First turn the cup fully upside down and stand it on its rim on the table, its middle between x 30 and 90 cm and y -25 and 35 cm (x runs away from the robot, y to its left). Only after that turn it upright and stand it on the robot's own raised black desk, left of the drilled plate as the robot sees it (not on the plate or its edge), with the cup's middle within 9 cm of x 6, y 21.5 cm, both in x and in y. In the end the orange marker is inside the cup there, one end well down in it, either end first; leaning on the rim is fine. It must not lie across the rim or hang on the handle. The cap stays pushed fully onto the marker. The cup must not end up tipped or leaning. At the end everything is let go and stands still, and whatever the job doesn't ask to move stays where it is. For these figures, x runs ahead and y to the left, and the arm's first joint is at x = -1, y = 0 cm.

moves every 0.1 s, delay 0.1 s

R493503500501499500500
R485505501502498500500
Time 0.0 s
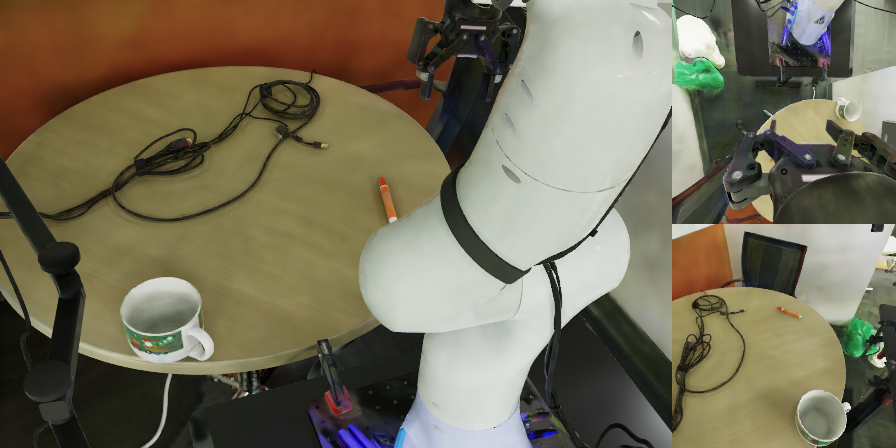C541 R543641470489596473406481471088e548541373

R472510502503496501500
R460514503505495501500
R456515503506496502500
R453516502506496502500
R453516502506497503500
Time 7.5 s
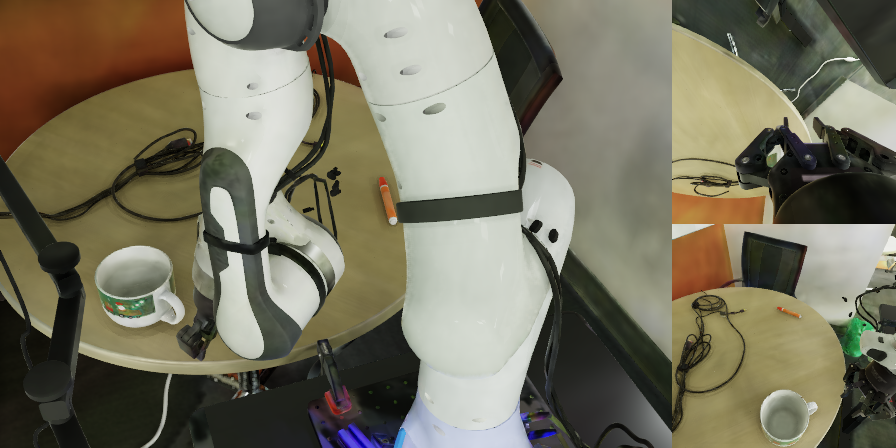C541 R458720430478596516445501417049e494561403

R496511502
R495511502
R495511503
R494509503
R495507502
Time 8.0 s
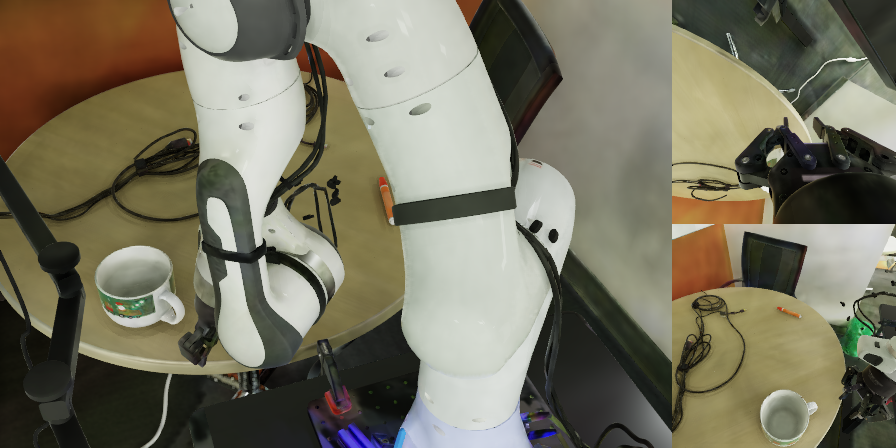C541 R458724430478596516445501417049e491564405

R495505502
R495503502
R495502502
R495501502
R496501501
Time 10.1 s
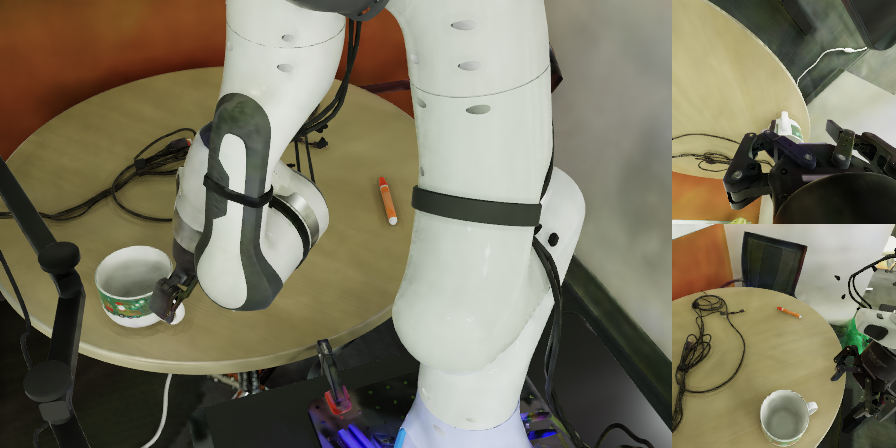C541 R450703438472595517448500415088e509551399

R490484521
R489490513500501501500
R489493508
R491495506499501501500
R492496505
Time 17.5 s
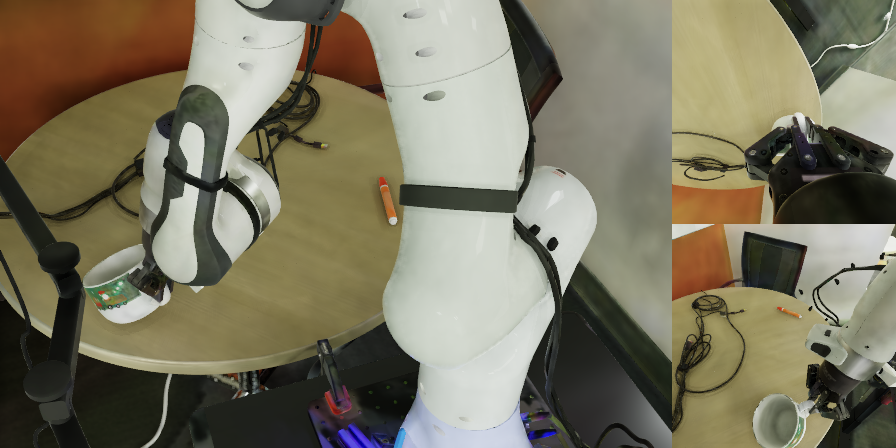C541 R438710450479597511447499415018e502558409

R531447521489494477490
R537465519489494476490
R540482517488494476490
R542493517488495475490
R544497521489495475490
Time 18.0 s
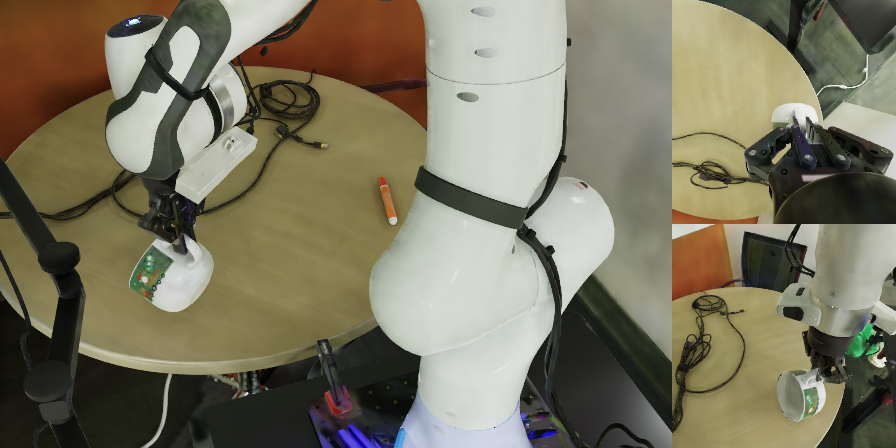C541 R450693454509600497454501411018e515550404

R545500526490494474490
R546502529490494474490
R547502530490494473490
R547502531490494473490
R547501531490494472490
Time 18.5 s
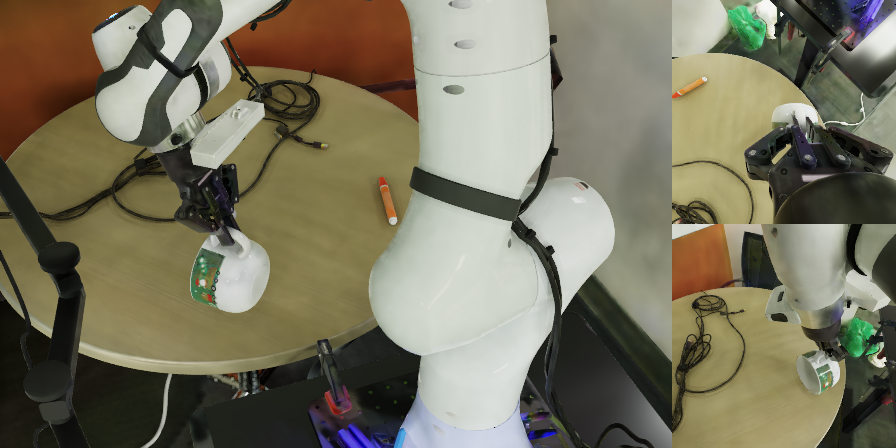C541 R467692458540590484461501408018e512554410

R547501531490494472490
R547500530490494471490
R548499530491494471490
R549499530491493470490
R550499531491493470490
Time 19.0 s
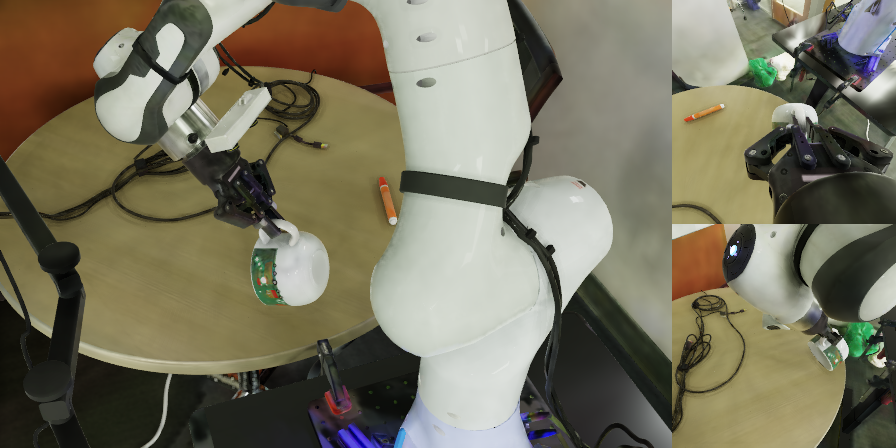C541 R486693464569568476468499405018e504565421

R550500531491493470490
R550502531493494470490
R547503530494494471490
R538503526496495476490
R532502524497495478490
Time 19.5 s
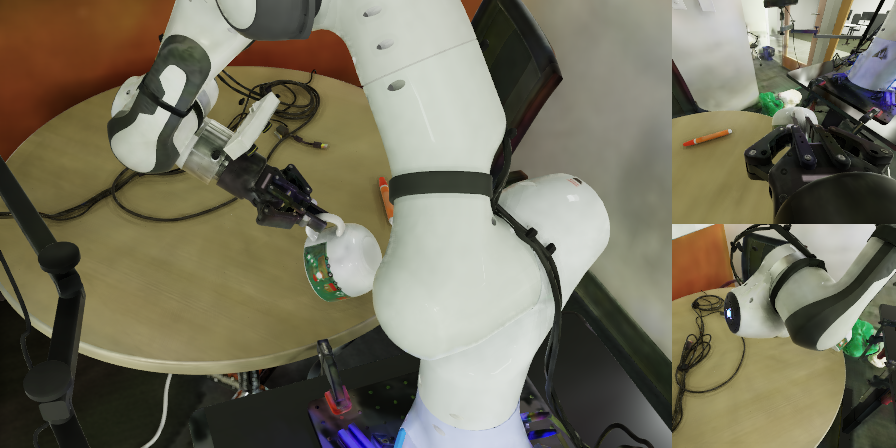C541 R501694470587544476474497403018e498576428

R527499523498495481490
R525496522499495482490
R522495521499496484490
R520496519500496486490
R517497518501496488490
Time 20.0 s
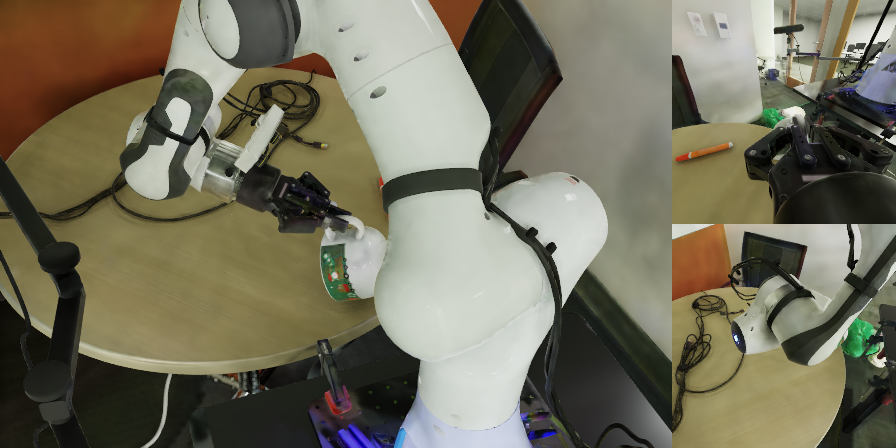C541 R509696473593528477477497403018e494585431

R516498518501496489490
R515499518501496490490
R516500518501496489490
R516501518501496489490
R514502517501497491490
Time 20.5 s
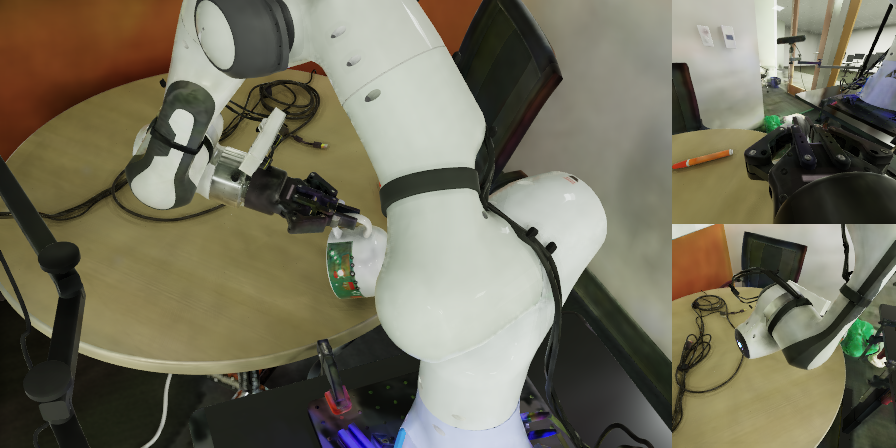C541 R513695474595521478479497402018e492587432

R511502516502497492490
R508502516502497494490
R507502516502497495490
R507503516502497495490
R507503515502497495490
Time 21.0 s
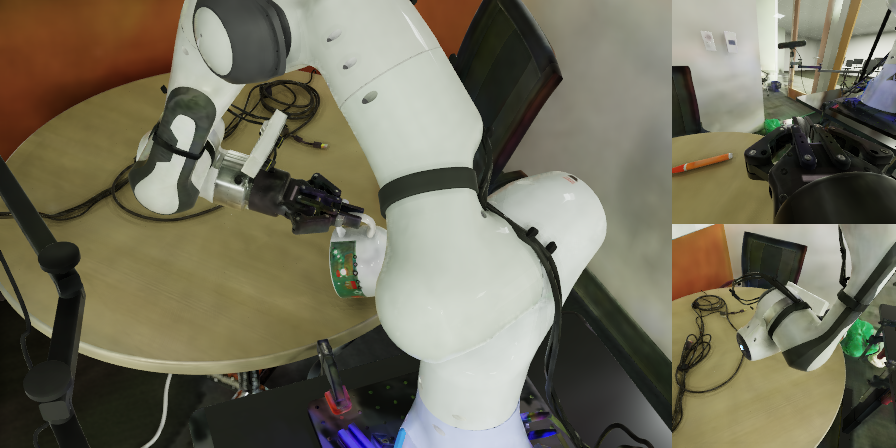C541 R514695475596517479479497402018e492589433

R506503512502498496490
R504503508502499497490
R501503505
R500503502
R499503501
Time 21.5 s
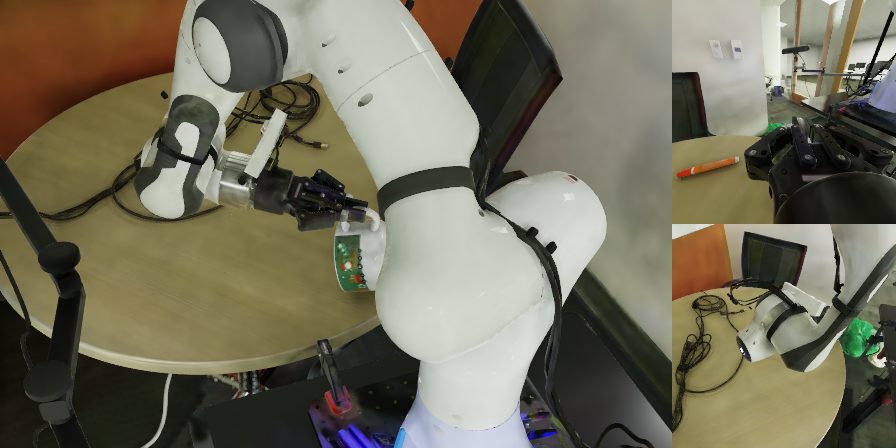C541 R516695478597513481481499402018e491592434

R499503500
R499503500
R499503500
R499503500
R499503500
R499503499
R499503499
R500503500
R496506500
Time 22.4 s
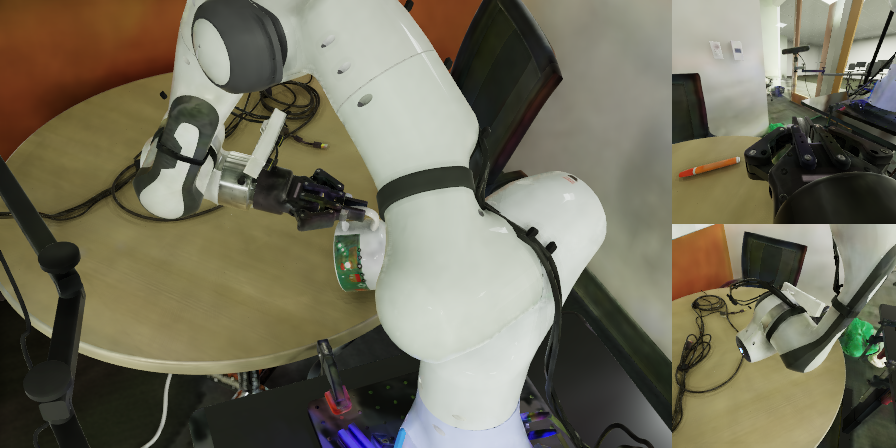C541 R516695478597513481481500402018e491592434

R491508501
R481511504
R472514505
R463514506
R458514506
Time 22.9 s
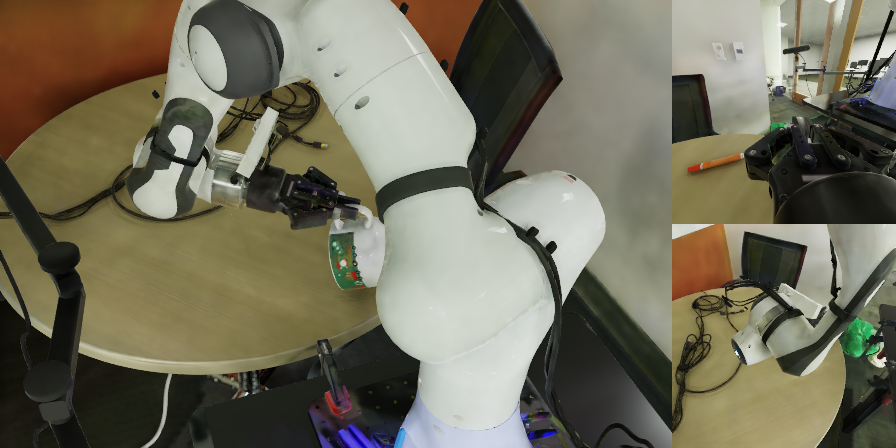C541 R511695480598513483483502402018e489596433

R456514505498502502490
R457512504497503502490
R460512503496504502490
R464510502495504501490
R467510501494504502490
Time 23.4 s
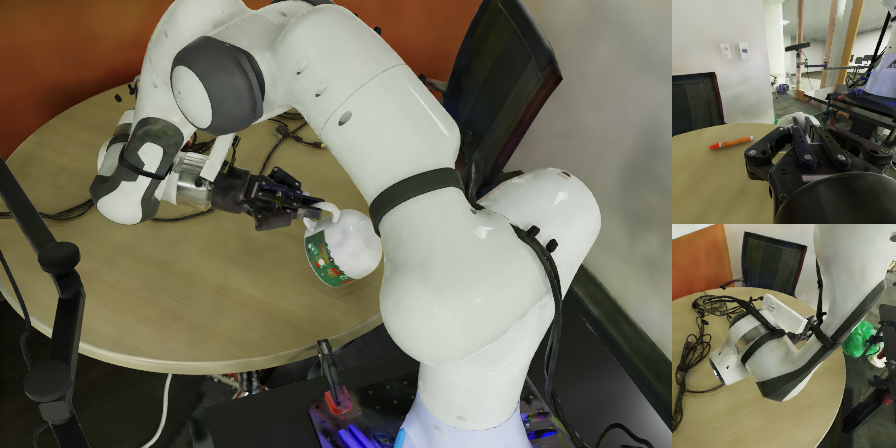C541 R497699483598514486485505401018e484605432

R468509500494504502490
R469511499495504506490
R470512499496504509490
R472512498497504511490
R473513498497504514490
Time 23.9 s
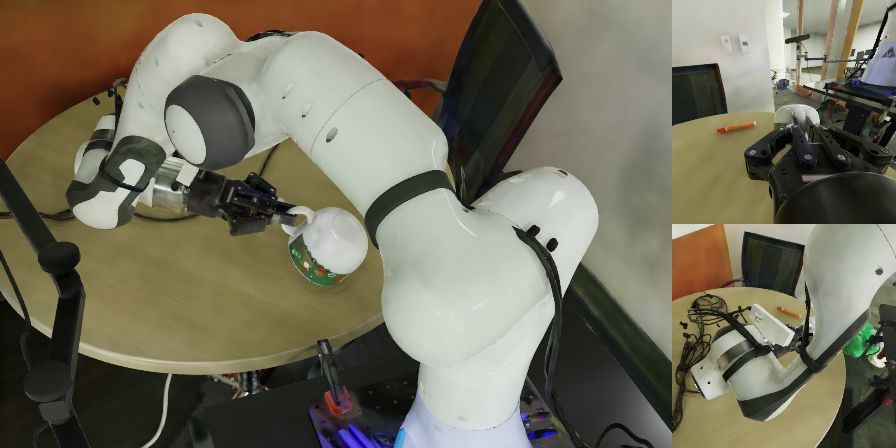C541 R487705485597519486485505401018e481614431

R474514498497504515490
R475515497497503516490
R476517496497503516490
R478518495498504516490
R480518494498504516490
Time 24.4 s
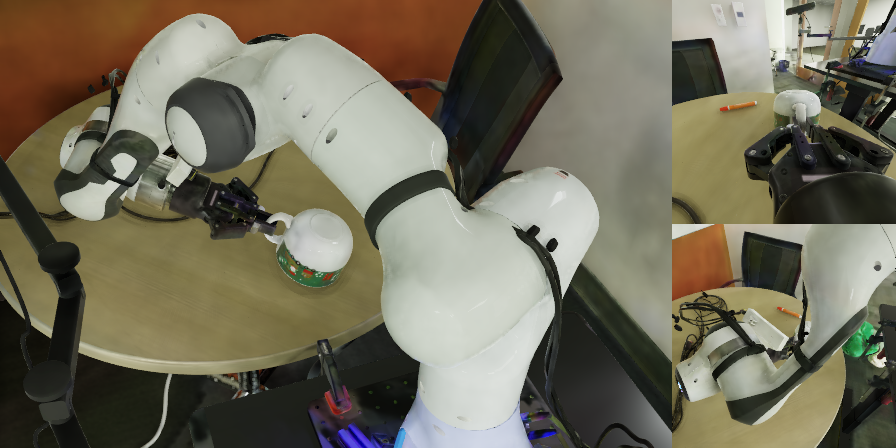C541 R478713488593536487485504401018e481616432

R481517494498504516490
R483516493498504516490
R486514491498503514490
R490508489498503511490
R493504488498503510490
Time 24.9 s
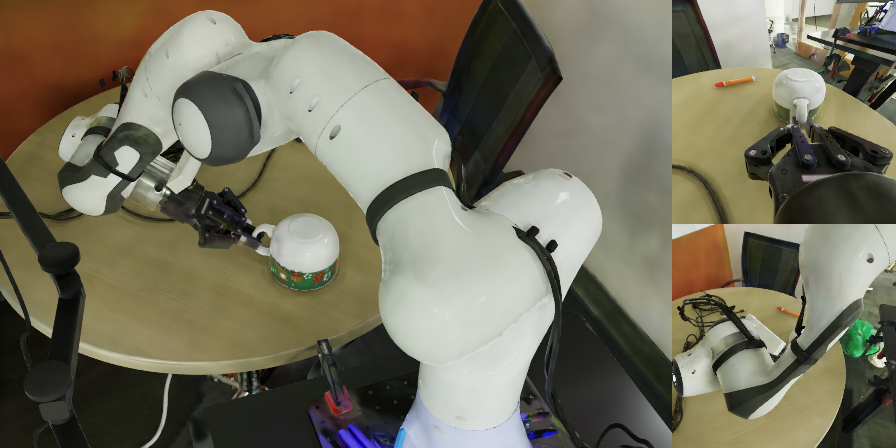C541 R472723490585552488484504401018e483615434

R494501487497503509490
R494502487498503509490
R494504487498503509490
R493506487498503509490
R492509487498503509490
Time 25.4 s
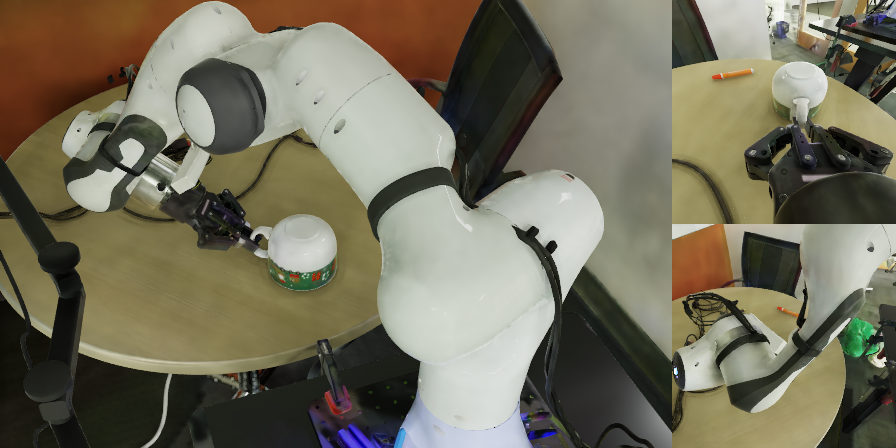C541 R471725490581557488483503401018e484613434

R491512487499503510490
R491513487498502510490
R491513487498502509490
R493512487498502508490
R495510486497502506490
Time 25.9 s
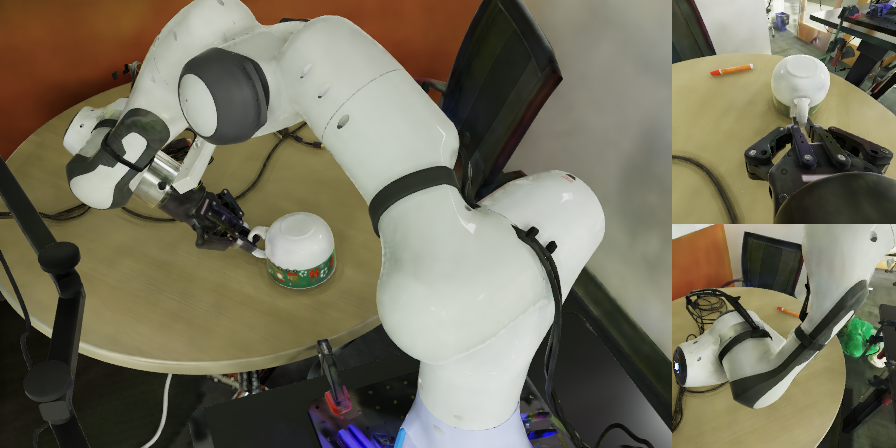C541 R469726491579561489483503401018e485610435

R496509486497503505490
R497508486496503505490
R497508486496503505490
R497508486496503505490
R497508486496503505490
R497508486496502505490
R497508486496502505490
R497508486496502505490
R497508486496502505490
R497508486496502505490
R497508486496502505532
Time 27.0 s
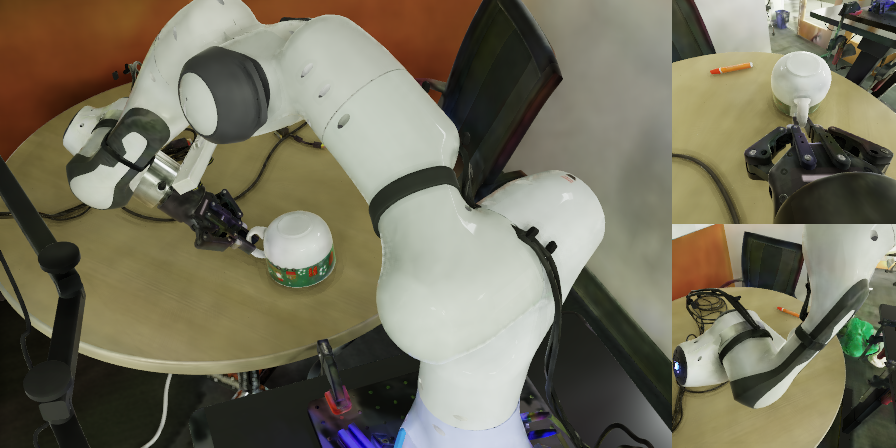C541 R469726491578561489483504401018e485610435

R497508486496502505532
R497508486496502505532
R501503485496503503523
R502497489497502501514
R502493494
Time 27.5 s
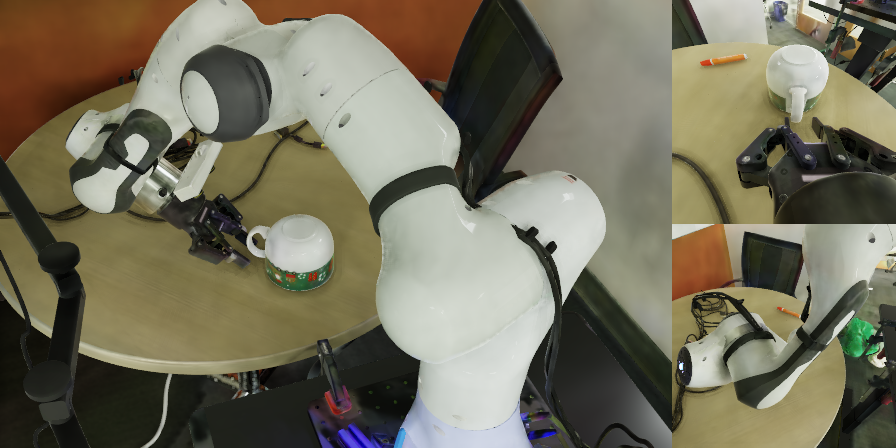C541 R468730488575564487482501402048e486610435

R501492497
R501491498
R501493499
R502495499
R502498499
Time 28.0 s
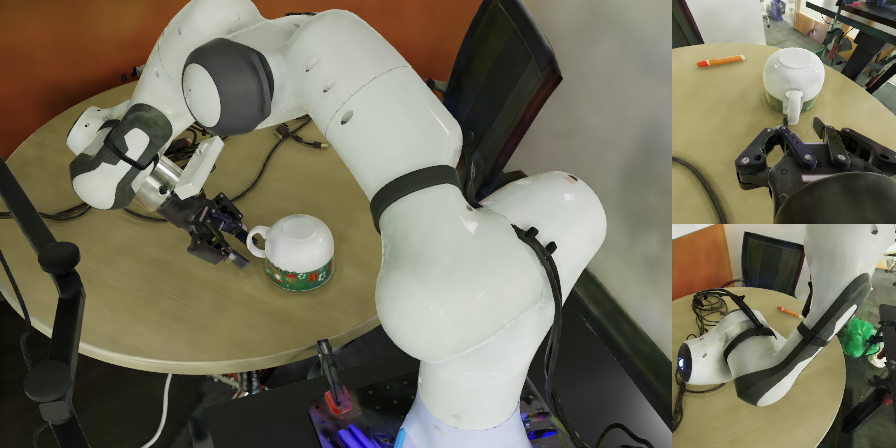C541 R468728487575565486481500402050e486608435

hold
hold
R490493503
R480484506
R470476508
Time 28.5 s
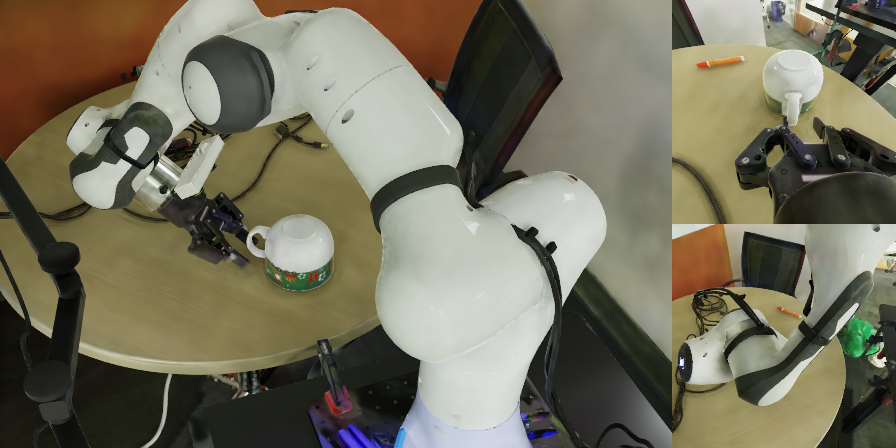C541 R468728487575565486481500402050e486607435

R464472509
R472480507514512496500
R482492505528525493500
R493502504542538489500
R499506504550545487500
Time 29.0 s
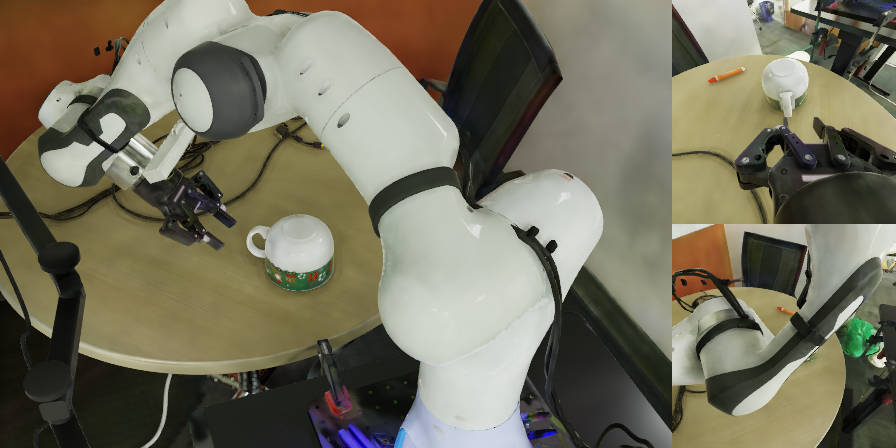C541 R459719488574566485466517407050e483607432

R499506504555548485500
R497506505558549485500
R495506505559549485500
R494506506560549485500
R493507507560548486500
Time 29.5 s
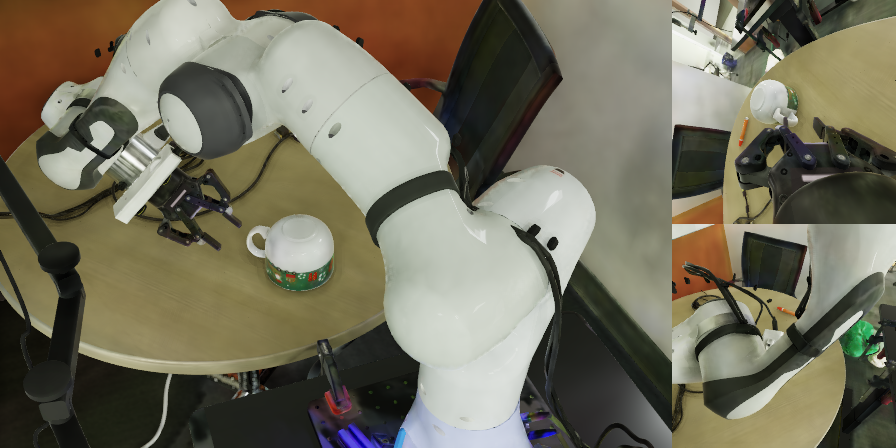C541 R460718487575564483434570475050e480608429

R493507507561548486500
R493508508561548486500
R494508507561548486500
R494508507560548486500
R493508507560547486500
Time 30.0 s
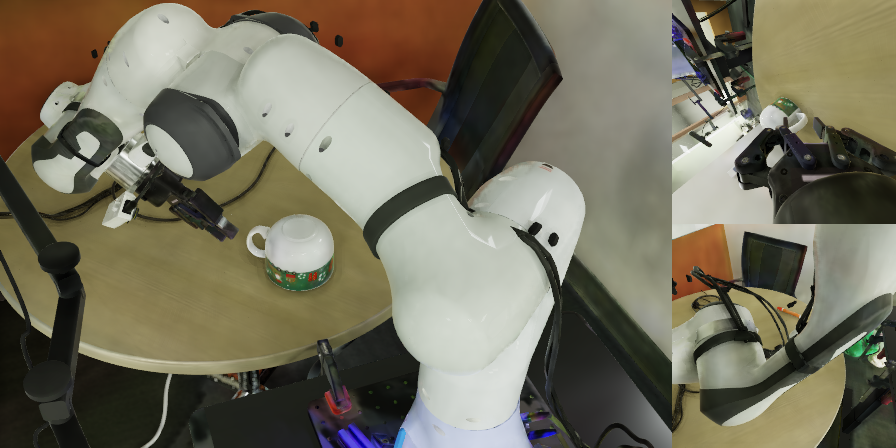C541 R460718487575564482463562569050e476609424

R493508507557545486500
R492508508555542487500
R492508507538528491500
R492508507522514494500
R492508507511505497500
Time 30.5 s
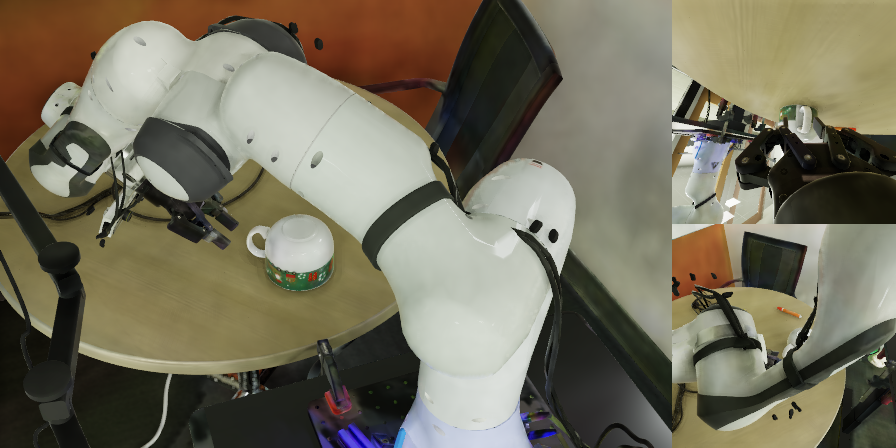C541 R461718487575564482517508598050e473611421

R492507507506501498500
R492506506504499499500
R492506505503498499500
R492505504
R493503503
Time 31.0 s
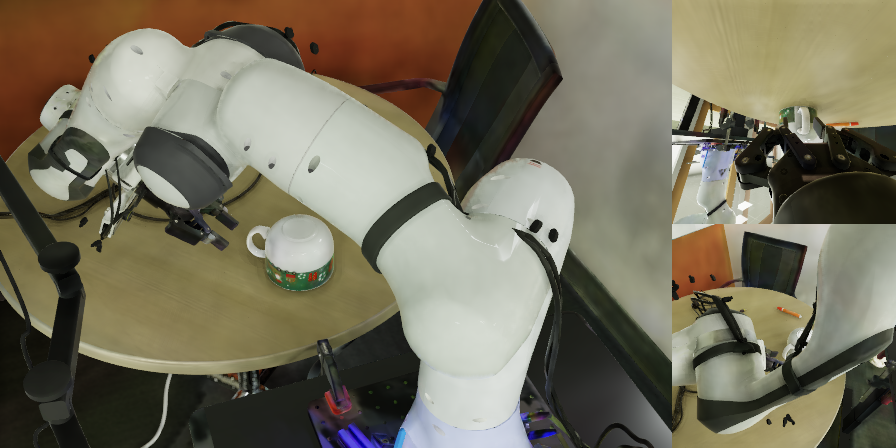C541 R460720489575564484520501598050e472613420

R496501502
R499499501
R501498500
R501497499
R501497499
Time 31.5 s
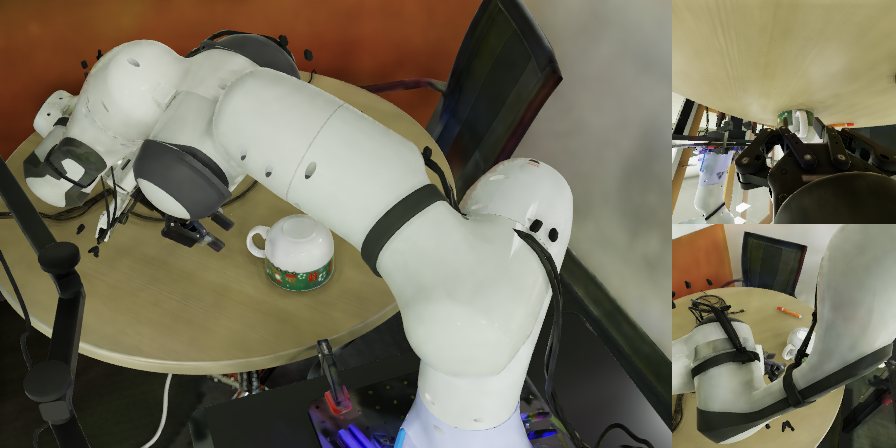C541 R458721490576564487518499598050e472616420

R501498498
R501498498
R501499498
hold
hold
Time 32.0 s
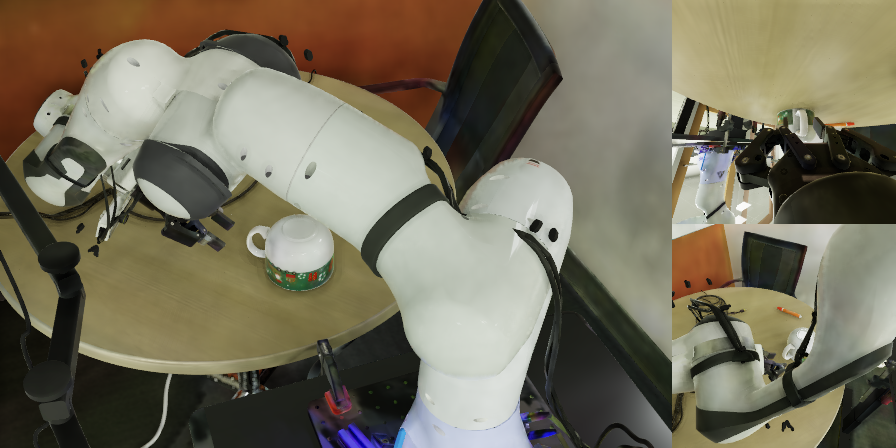C541 R458720489576564486519499598050e472616420

hold
R504502500
R508504500
R517510501499501501500
R522514501
R520514502500501501500
R518513502
R515511502
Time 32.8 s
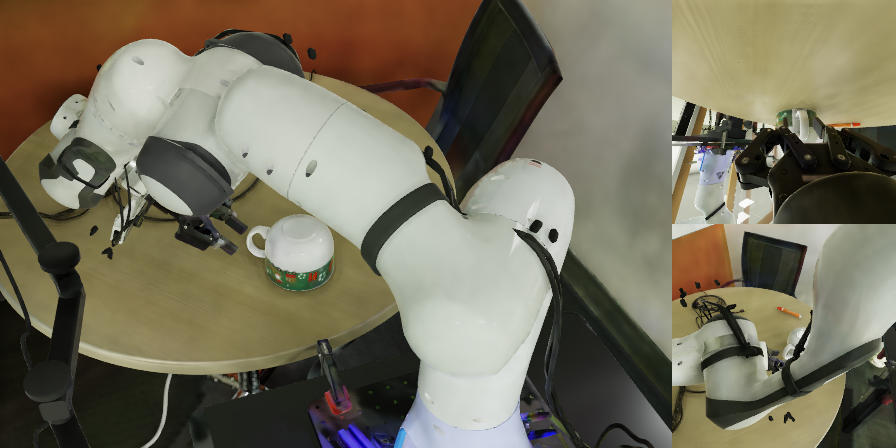C541 R464723490576562483521500598050e472616421

R513510502501500503500
R511508502
R510507502
R507504502
R507504501
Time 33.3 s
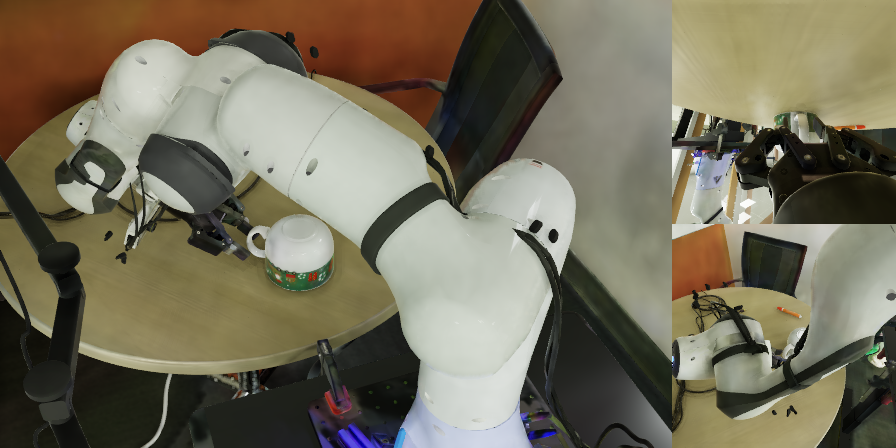C541 R469727490576562482523500597050e473616422

R507504501e497493495
R508505502e497494495
R507503502
R504502502
R502501501
